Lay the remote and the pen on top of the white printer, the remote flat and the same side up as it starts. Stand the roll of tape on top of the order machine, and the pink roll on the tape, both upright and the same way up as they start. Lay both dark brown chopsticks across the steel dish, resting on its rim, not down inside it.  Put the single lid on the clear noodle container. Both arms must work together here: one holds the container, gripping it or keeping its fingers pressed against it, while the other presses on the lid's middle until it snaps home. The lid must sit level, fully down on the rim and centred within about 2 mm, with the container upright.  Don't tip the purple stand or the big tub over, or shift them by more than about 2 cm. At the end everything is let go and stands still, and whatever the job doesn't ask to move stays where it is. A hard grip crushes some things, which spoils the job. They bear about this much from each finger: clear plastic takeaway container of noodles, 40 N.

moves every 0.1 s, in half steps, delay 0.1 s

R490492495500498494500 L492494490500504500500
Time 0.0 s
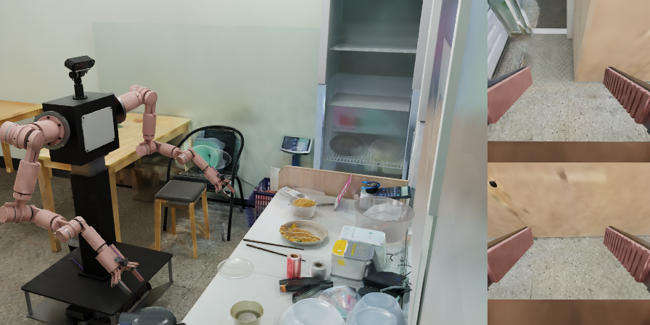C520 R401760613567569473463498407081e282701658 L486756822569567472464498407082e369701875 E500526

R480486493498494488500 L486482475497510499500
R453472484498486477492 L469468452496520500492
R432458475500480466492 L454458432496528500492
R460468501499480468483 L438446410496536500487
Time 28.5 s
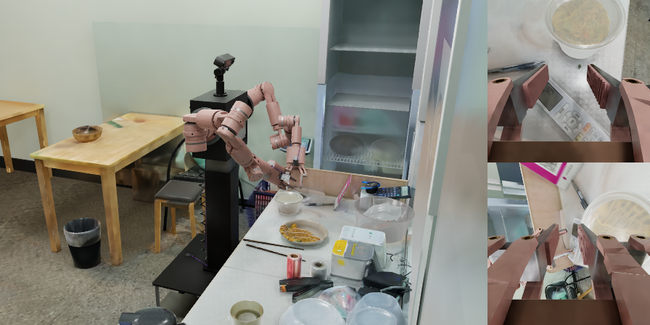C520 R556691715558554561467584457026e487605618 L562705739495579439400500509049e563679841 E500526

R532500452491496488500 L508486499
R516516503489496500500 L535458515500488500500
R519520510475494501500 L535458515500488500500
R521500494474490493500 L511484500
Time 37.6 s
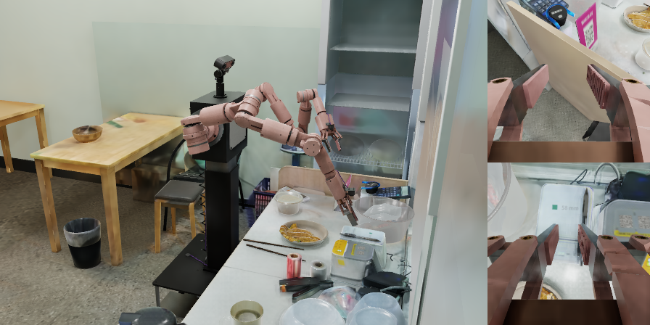C520 R602688620548587490480500402026e501594634 L614676780524570432406499466049e580675861 E500526

R470484623499444496514
R470486623499442496510
R470486623497442497514e476514475
R470488623499444496510e486520479
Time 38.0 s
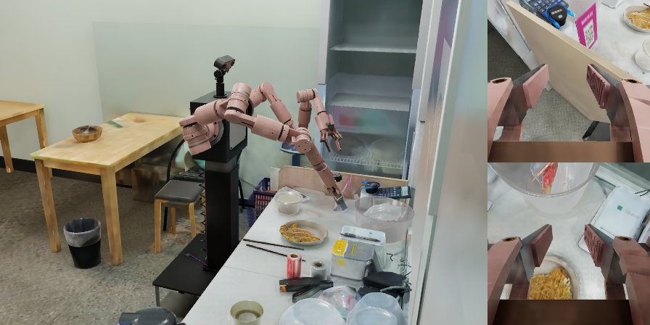C520 R595685647551586511525497403043e494591629 L614676780524570432406499466049e580675861 E500526

R471494625499442496515
R468502622497442497510
R468508622499440496513
R468512622499440496509
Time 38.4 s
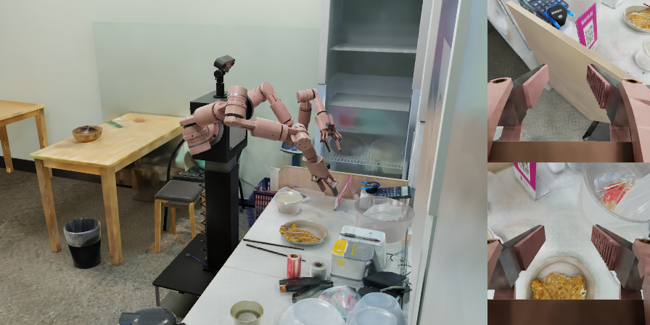C520 R588684674544585531566493425059e494595628 L614676780524570432406499466049e580675861 E500526

R466522623497438497506
R465526621497434497500e553550523
R462534620497434499500e559558534
R464540617497434499500
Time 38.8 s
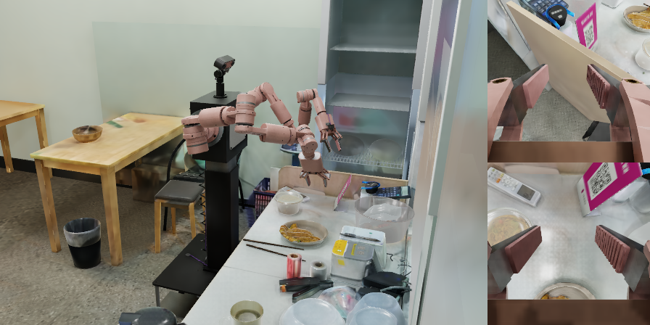C520 R579688701525585547594490467065e503603633 L614676780524570432406499466049e580675861 E500526

R464544619497436499500
R464548617497436497500
R463550615497436497500
R461552616497436499500e558566613
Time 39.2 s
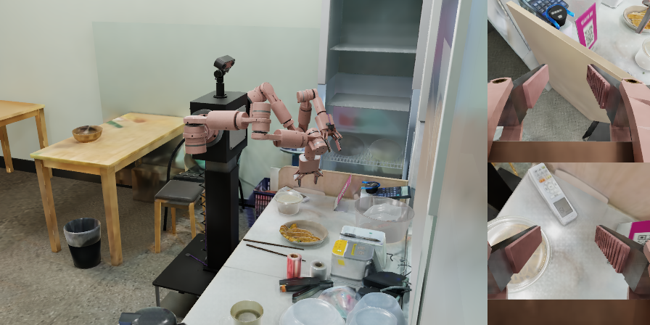C520 R572698726502586552598487517065e517614649 L614676780524570432406499466049e580675861 E500526

R464546607497440499500e546564622
R468542599497446499500
R478528570499464498500
R487518545500480500500
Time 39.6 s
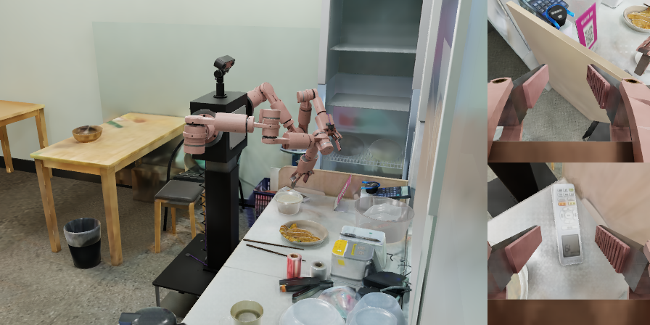C520 R564707748482587547581486557065e527625673 L614676780524570432406499466049e580675861 E500526

R496508518500492500500
R498502505
hold
hold
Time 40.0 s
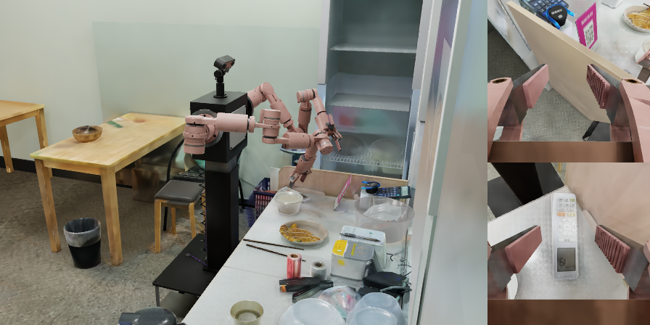C520 R563708752479587545577486562065e527627680 L614676780524570432406499466049e580675861 E500526

hold
R499516503
R498530505
R493544509500498500500
R491554512498496501500
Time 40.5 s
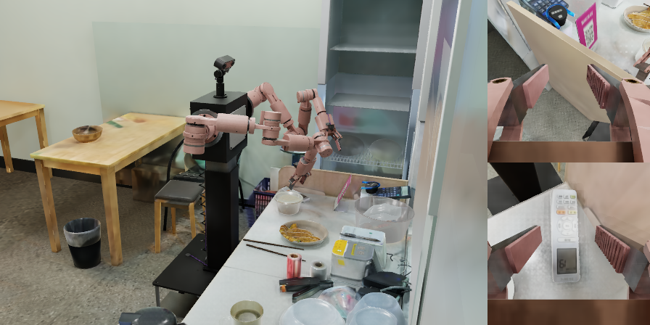C520 R563713752479587546577486562065e527629681 L614676780524570432406499466049e580675861 E500526

R493546509
R493536509
R496520506
R498506501
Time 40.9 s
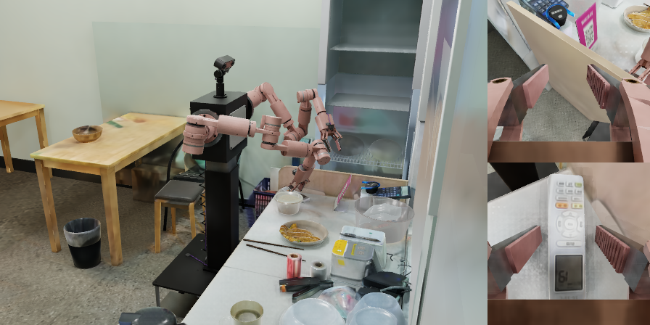C520 R561721754478587545576487563065e527634684 L614676780524570432406499466049e580675861 E500526

hold
hold
R500500500500498500492
R500500500500498500492
R501500502500500500483
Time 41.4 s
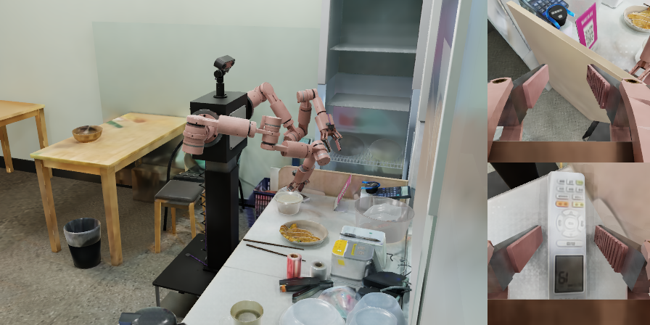C520 R562722754478587545576487564061e527635685 L614676780524570432406499466049e580675861 E500526

R500500500500500500483
R500502500500500500483
R500502500500500500484
R500500500500500500492
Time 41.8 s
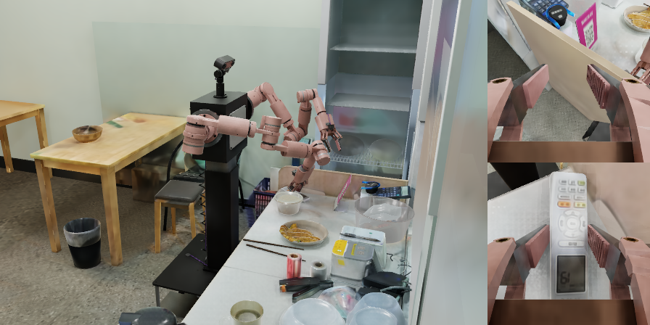C520 R561722754478587545576487564046e527635685 L614676780524570432406499466049e580675861 E500526

R502500499500500500492
R499486498500500500492
R498470494
R501440485
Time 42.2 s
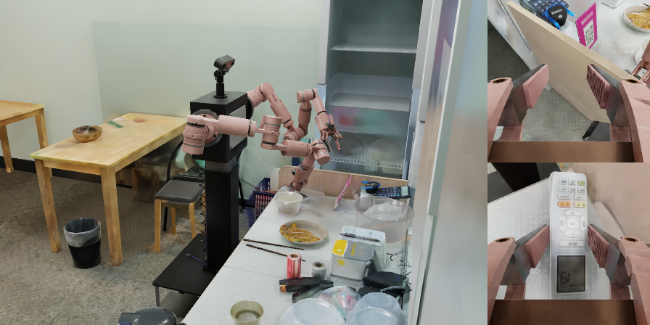C520 R561720754478587544576487564046e527633684 L614676780524570432406499466049e580675861 E500526

R500416481
R510414462501510497490
R516420445501520497490
R529442415499542498490
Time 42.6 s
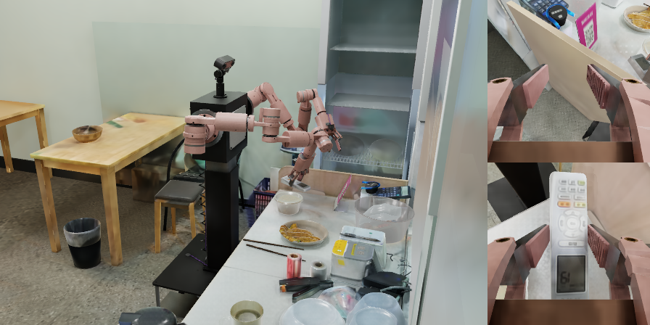C520 R562703747480587545579487560046e526623672 L614676780524570432406499466049e580675861 E500526

R541462396500562500490
R543472384500566500490e448482374
R544476380500566500490e441486389
R546476379500566500490
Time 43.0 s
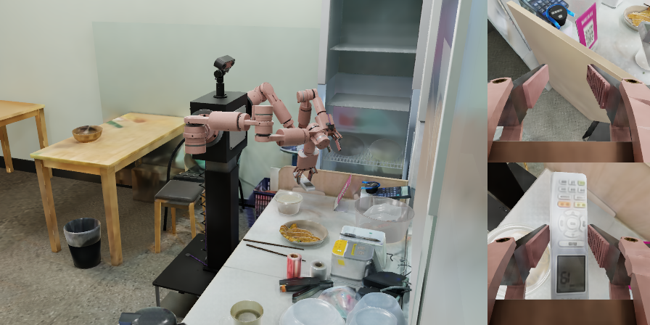C520 R571695726502587549598487518046e518614648 L614676780524570432406499466049e580675861 E500526

R546476379499568498490
R545478382499566498490
R544482380500566500490e451484452
R545484384500566500490e459490464
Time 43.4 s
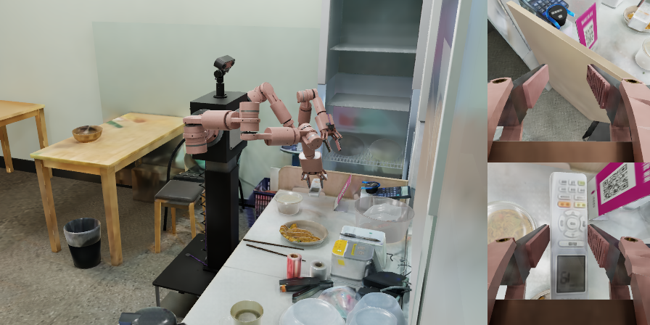C520 R581690700527587541593488466046e505608632 L614676780524570432406499466049e580675861 E500526

R544486386500566500490
R545490390497566499490
R544492393497566499490
R542492393500566500490
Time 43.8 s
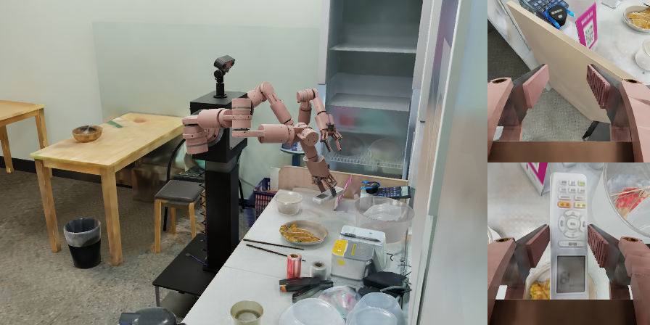C520 R591688675543588521563488423046e499604628 L614676780524570432406499466049e580675861 E500526

R545494395500564500490e510498509
R547496394497564499490e521506518
R545498395499566498490
R543498395500566500490
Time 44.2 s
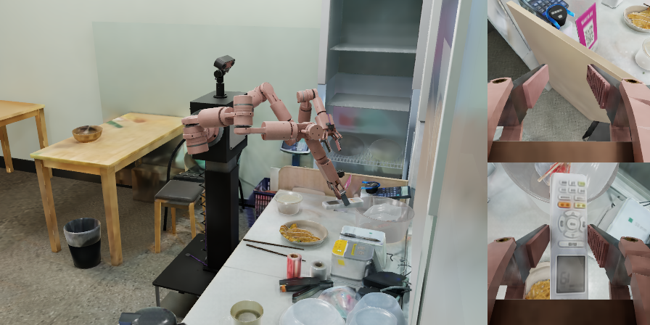C520 R601686651548587496515487402046e502603631 L614676780524570432406499466049e580675861 E500526

R546498396498566501490
R541512409500552500490
R534526418500536500490
R521530446500518500490
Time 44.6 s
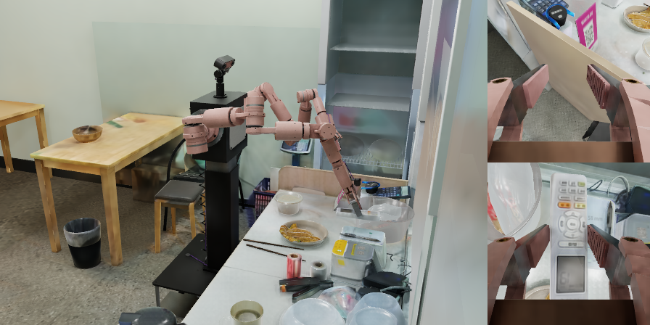C520 R611688628542587475472487405046e512606641 L614676780524570432406499466049e580675861 E500526

R511528473
R504516488
R501504497
hold
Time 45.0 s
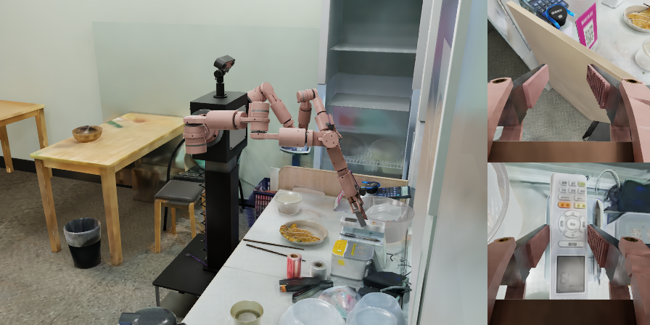C520 R612693622540588473467486407046e515611644 L614676780524570432406499466049e580675861 E500526

hold
hold
R500512500
R500524500
R500528500
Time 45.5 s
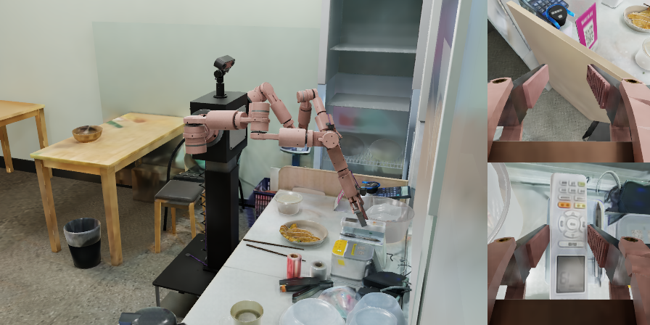C520 R613693622540587473467486407046e515612644 L614676780524570432406499466049e580675861 E500526

R500526500
R500514500500502500515
R500504500500502500515
R500502500500500500511
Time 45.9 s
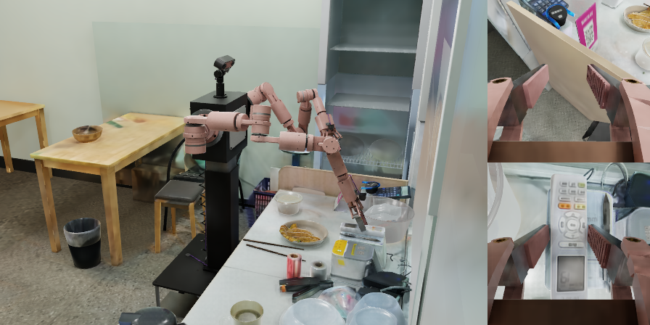C520 R613698622540588473467487407053e516614644 L614676780524570432406499466049e580675861 E500526

hold
hold
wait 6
R497486503
R495470504
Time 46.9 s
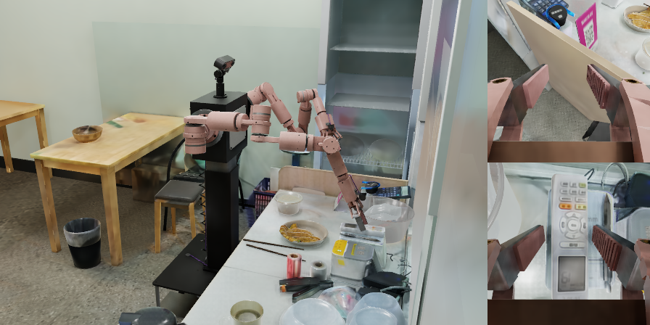C520 R613697623540588473467487407059e515613643 L614676780524570432406499466049e580675861 E500526

R472458487502500499506
R447450470504500499506
R421470441507498495513
R405498424509498495511
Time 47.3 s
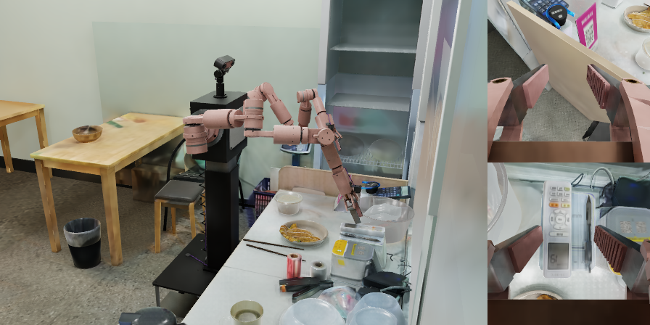C520 R605689619542588476468489406065e507607635 L614676780524570432406499466049e580675861 E500526

R398516416509500497512
R401524419508500497508
R403538418506502498505e395530440
R406548423505500496500e401536450
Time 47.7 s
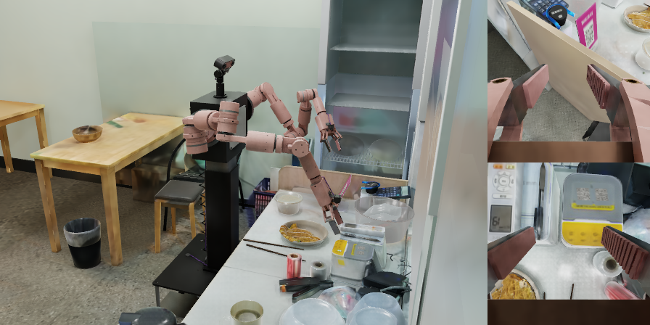C520 R584692602544588481469496405077e484606617 L614676780524570432406499466049e580675861 E500526

R413550429506500498500
R421546435506502498500
R448532455
R465522472
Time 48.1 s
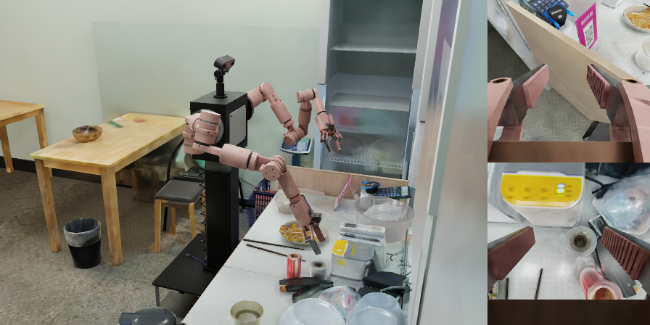C520 R567702587546587484469500405078e467611610 L614676780524570432406499466049e580675861 E500526

R485510488
R495504498
R500500500
hold
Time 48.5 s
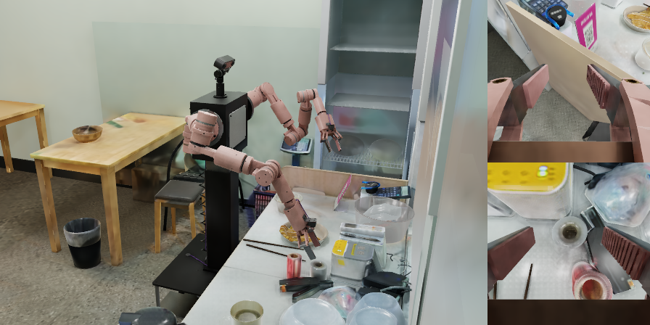C520 R564703585546587484468500405078e464612610 L614676779524570432406499466049e580675861 E500526

R504516499500498500500
R506532498
R507546495501498502500
R511556494
R507552495501498502500
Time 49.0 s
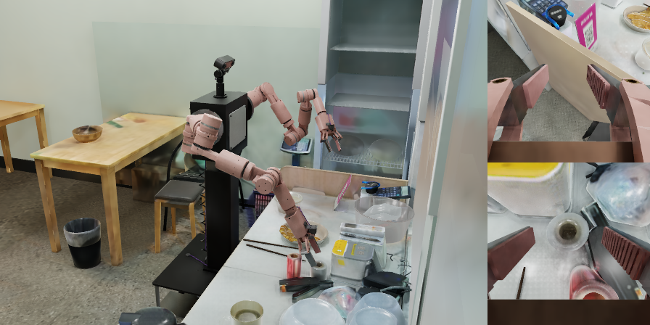C520 R565711584546587485470500405078e467614610 L614676779524570432406499466049e580675861 E500526

R506542498
R504522499
R501506502
hold
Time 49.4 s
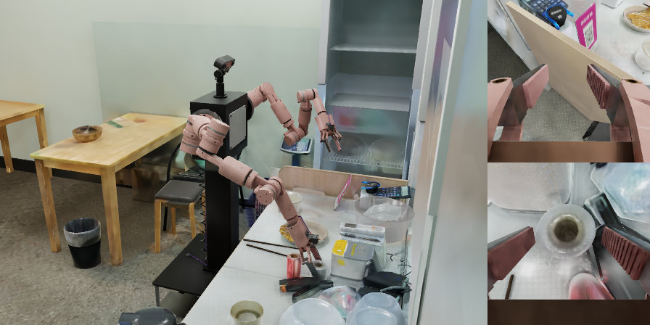C520 R566718583546588486471500404078e471618610 L614676780524570432406499466049e580675861 E500526

hold
R500500500500500500494
R500500500500500500494
R500500500500500500488
R500500500500500500488
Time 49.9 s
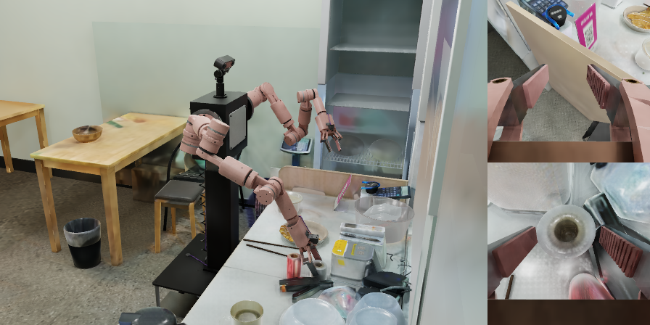C520 R566718583546588486471500404072e471618610 L614676780524570432406499466049e580675861 E500526

R500500500500500500488
R499500498500500500488
R500500500500500500488
R500502500500500500494
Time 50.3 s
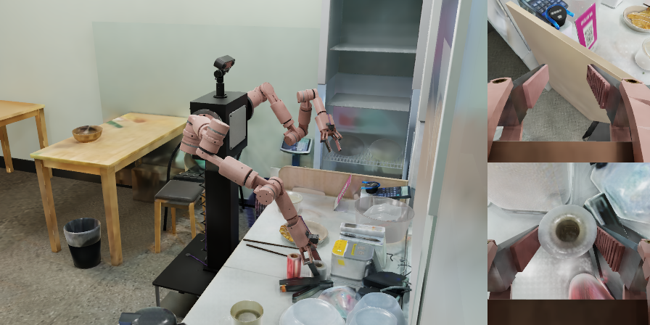C520 R566718583546588486471500404061e471617610 L614676780524570432406499466049e580675861 E500526

R500502500500500500494
R498488501500500500494
R498472501500500500504
R499444503
